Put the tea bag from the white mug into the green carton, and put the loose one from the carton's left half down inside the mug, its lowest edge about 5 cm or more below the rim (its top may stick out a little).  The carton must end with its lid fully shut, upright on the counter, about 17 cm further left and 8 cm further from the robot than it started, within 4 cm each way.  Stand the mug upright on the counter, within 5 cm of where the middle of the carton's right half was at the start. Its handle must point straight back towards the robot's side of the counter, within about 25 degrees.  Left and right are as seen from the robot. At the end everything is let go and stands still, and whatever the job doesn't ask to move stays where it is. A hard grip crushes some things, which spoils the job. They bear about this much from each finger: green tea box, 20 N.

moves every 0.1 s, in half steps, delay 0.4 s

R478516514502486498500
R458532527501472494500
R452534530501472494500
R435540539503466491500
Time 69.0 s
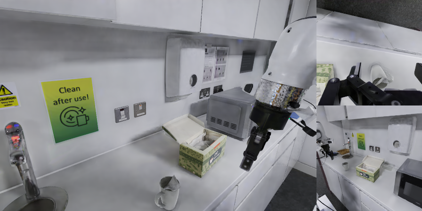C518 R560569341481598503439490422088e683511290

R426540546505460491500
R432530541503464493500
R428532544503462493500
R422534547503458493500
R434528541503464493500
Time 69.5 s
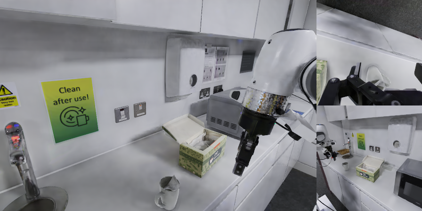C518 R556575344484599501450492414088e676507295

R428532544503462493500
R423536549505460493500
R432528543503464495500
R426532546503462493500
R423536549503458493500
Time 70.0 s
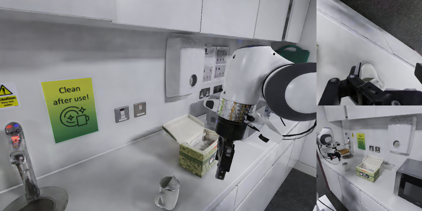C518 R545583350489599499470495405088e663501305

R430528544505464495500
R426532546503464493500
R428532544503464493500
R430530544503466495500
R447520535504474497500
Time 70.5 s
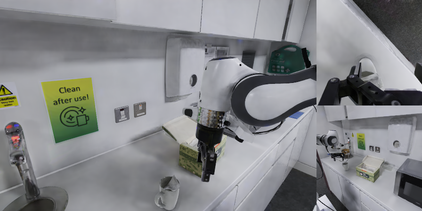C518 R535590357493600498492497400088e649500315

R452516532504478497500
R458512529504480497500
R460508529506480499500
R464508526504482497500
R468506525504484497500
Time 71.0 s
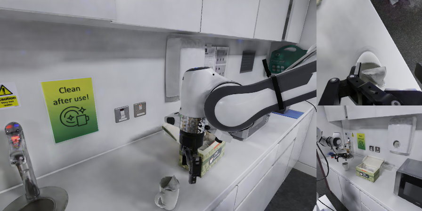C518 R526597362498600497511498401088e637501323

R471506523504486497500
R473504522504488497500
R475504520504488497500
R479502520504488497500
R484498517504490497500
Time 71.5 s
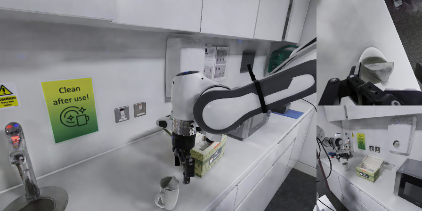C518 R521600365499600498520498402088e632503327

R488496514502494500500
R492494511
R494492511
R494492511
R494492511
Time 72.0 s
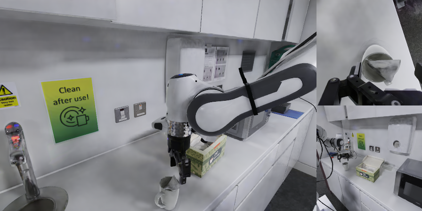C518 R519602366500600499525499403088e628504329

R495494509
R497496507
hold
hold
hold
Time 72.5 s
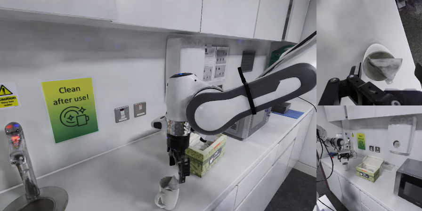C518 R518601367499600499526499403088e628504330

hold
hold
hold
hold
R502514498500498500500
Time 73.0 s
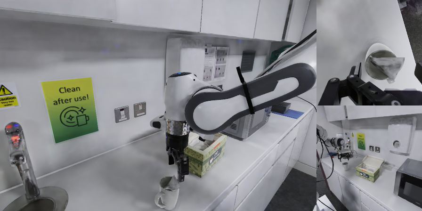C518 R517601368500600500527500404088e627504330

R501526496
R501536496500496500500
R501536496
R500534498
R498530498
R498528500503498506500
R498526500503498506500
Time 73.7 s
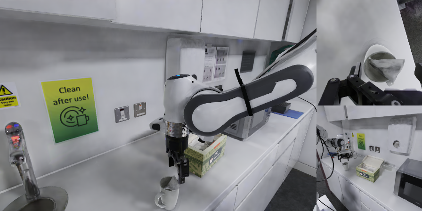C518 R518603367501600499528499404088e626505331

R498526500503500506500
R498526500503500506500
R498522500503500506500
R498518500503500506500
R496512499503500506500
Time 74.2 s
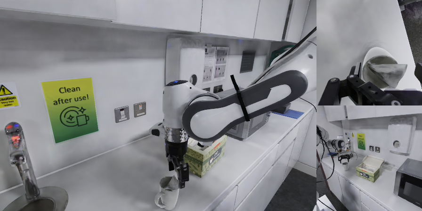C518 R518607367503600498529498404088e625505332

R496510499503500508500
R498506498503500506500
hold
R504498499
R504494499
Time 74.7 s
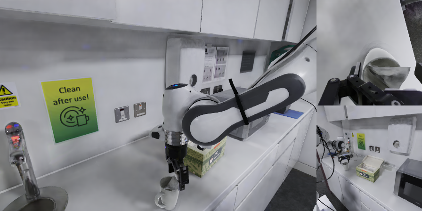C518 R518610367502600499529498404088e624506332

R506492499
R506492499
R504494499
hold
hold
